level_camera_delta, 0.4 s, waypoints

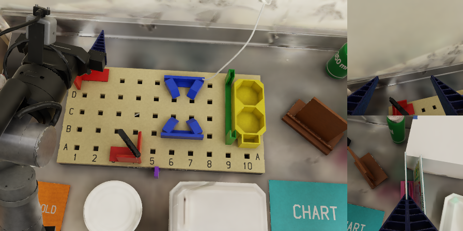R 579 688 202, -10 81 58, 99 0 17, 3. L -178 583 398, 21 26 94, 97 2 -23, 103. Camera 857, 3 94 34, 100 -3 0

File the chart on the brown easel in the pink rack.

R500513500500500500497
